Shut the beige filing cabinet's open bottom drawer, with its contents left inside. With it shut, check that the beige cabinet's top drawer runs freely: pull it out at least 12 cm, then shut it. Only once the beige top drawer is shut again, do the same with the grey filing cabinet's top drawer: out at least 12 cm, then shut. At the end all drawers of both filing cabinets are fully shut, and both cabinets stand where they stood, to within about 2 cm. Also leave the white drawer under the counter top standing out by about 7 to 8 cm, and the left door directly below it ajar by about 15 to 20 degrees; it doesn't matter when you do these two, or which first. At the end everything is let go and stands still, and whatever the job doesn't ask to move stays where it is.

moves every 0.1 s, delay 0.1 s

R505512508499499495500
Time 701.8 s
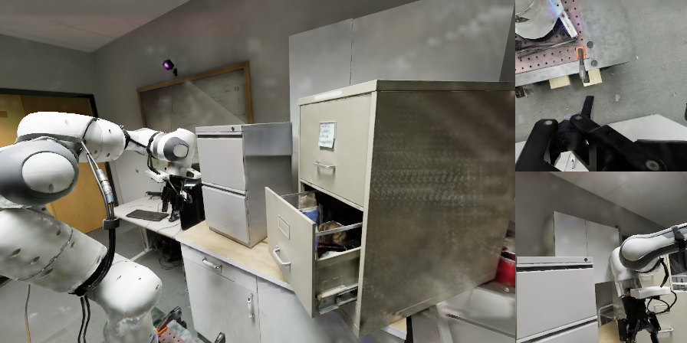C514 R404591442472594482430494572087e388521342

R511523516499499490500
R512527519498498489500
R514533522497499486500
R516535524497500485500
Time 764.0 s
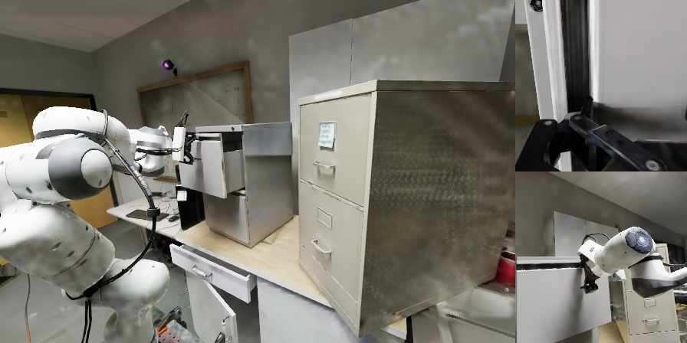C514 R430532504563524574484597483088e401520340

R489513488492501505500
R492513490492500504500
R493513491493500502500
R494513492494500501500
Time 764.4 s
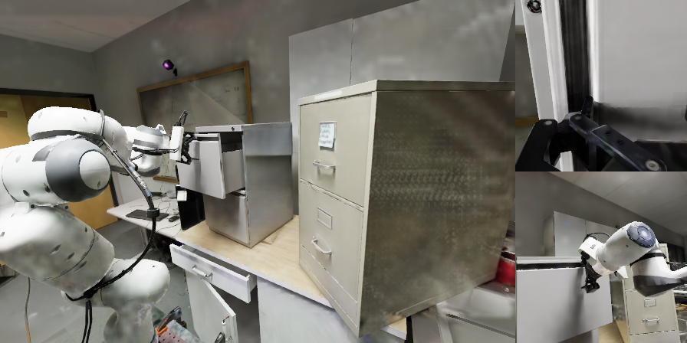C514 R429532503563527573480596481087e401520339

R494513492494500501500
R494513492494500501500
R494513492494500501500
R494513492494500501500
R494513492494500501500
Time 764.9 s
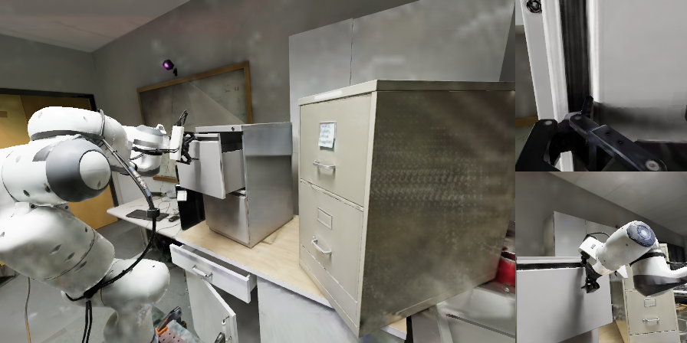C514 R429532503563527573480596481087e402520339

R494513492494500501500
R494513492495500501500
R494513492495500501500
R494513492495500501500
R494513492495500501500
R496508494495500501500
R497503496495500501500
R501502501495500500500
R505500505495500500500
R511500512495500500500
R516499517495500500500
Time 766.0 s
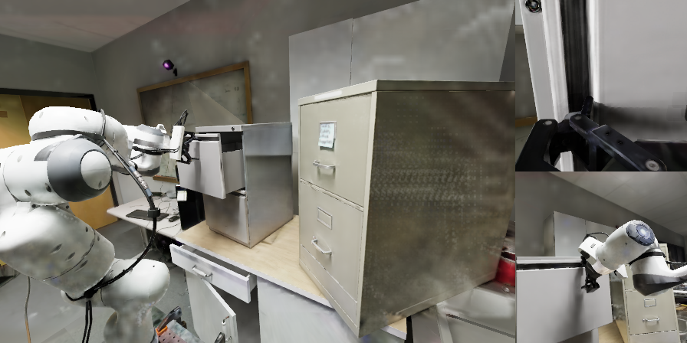C514 R429532504562528573480596480087e402520341

R524499527495500500500
R530498534496500500500
R525498529496500500500
R529498532497500499500
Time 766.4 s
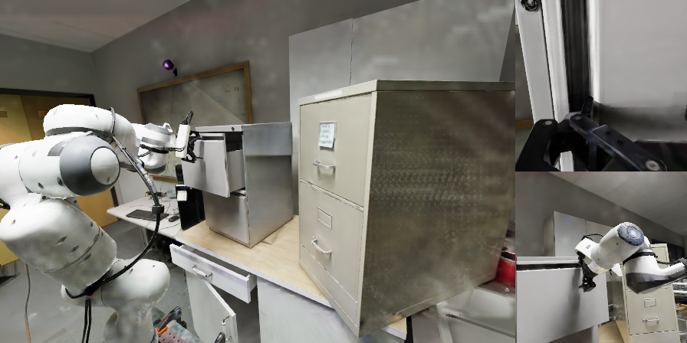C514 R434532509562530572479595479087e403519346

R531498535497500498500
R525498527497500498500
R527498530497500498500
R528498531498500498500
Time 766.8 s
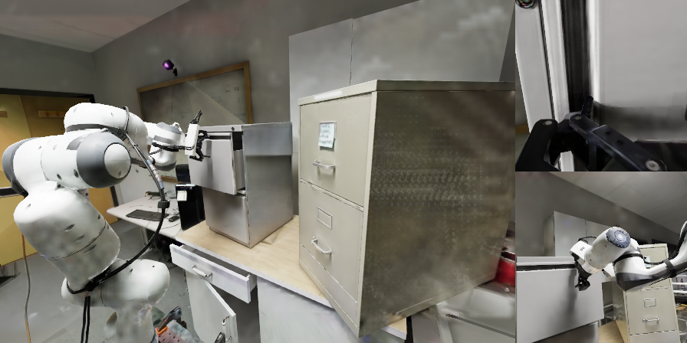C514 R441532518562531572478595478087e404517355

R525498527498500498500
R524498526498500498500
R522499523498500498500
R518499519497500498500
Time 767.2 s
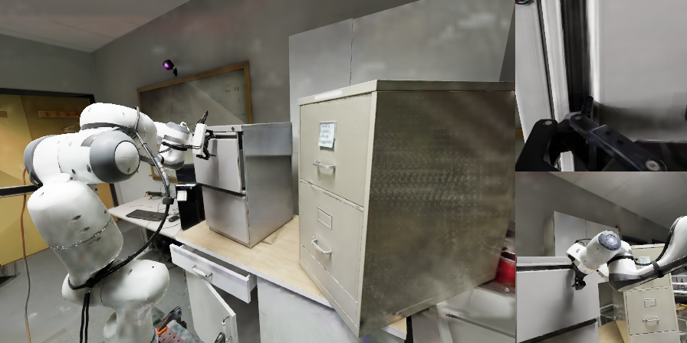C514 R447532524562531572478595479087e405517361

R516499517497500498500
R514499515497500498500
R513499513498499498500
R511499511498499498500
